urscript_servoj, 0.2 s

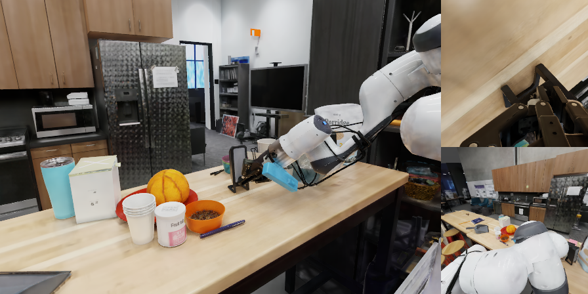R joints -81 61 60 -121 -148 175 128, 603 -59 49, 71 26 -65, 27 76 60, 13. Camera -13 530 398, 76 -60 -25, -63 -78 -3
servoj([-1.4110, 1.0603, 1.0503, -2.1041, -2.5806, 3.0501, 2.2420])
rq_move(217)

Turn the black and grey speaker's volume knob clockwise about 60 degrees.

servoj([-1.4092, 1.0639, 1.0556, -2.1087, -2.5555, 3.0265, 2.2361])
rq_move(255)
